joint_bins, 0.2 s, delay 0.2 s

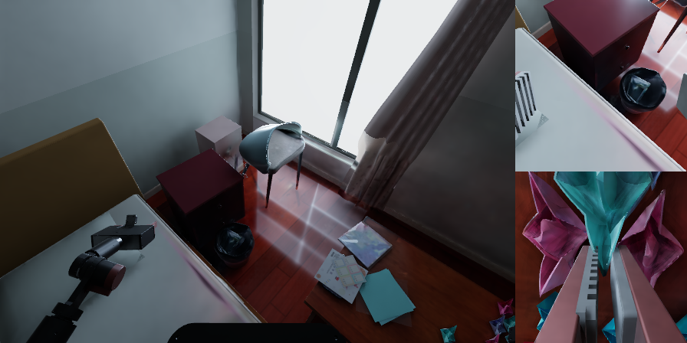R joints 98 -56 -33 -36 15 66 -32, 216 -773 60, 7 -4 -100, -58 -81 0, 6. L joints -79 -89 103 -102 15 43 -20, 551 390 217, 75 -1 -66, 1 -100 2, 70. Torso joints 308. Base. Camera 106 0 951, 69 0 -72, 0 -100 0

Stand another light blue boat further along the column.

125 127 128 118 129 135 131 16 128 128 128 128 128 128 128 255 128 128 128 128
